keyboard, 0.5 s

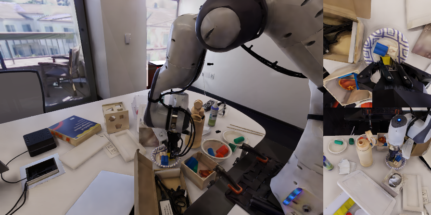R 68 609 644, -7 100 -2, -34 -1 94, 29. Camera 641, 2 46 89, 100 -4 0

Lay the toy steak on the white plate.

> r4 s1 z15
